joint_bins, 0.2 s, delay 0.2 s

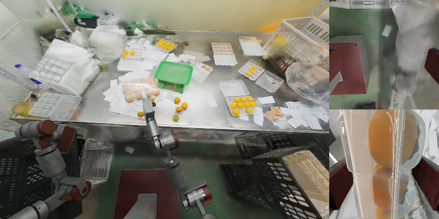R joints 128 -100 -106 -83 -2 33 100, 697 -56 234, 96 29 -3, -6 11 -99, 55. L joints -120 -107 84 -103 22 130 -78, 478 414 16, 2 -2 -100, 100 -2 2, 84. Camera 333 -175 764, 46 -1 -89, -2 -100 0

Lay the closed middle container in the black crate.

138 125 116 139 115 128 143 44 128 128 128 128 128 128 128 255
